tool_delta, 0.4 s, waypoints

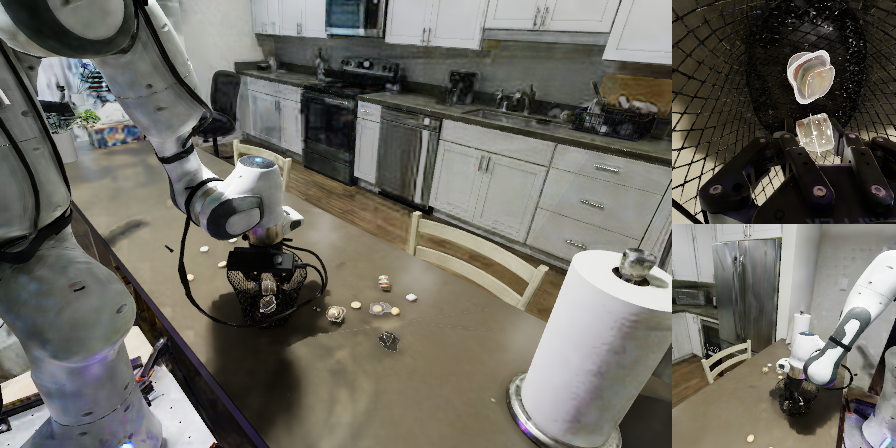R -140 571 722, 0 99 14, -100 0 4, 38. Camera 590, 2 47 88, 100 -4 0

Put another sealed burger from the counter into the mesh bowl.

R499499500500500500504
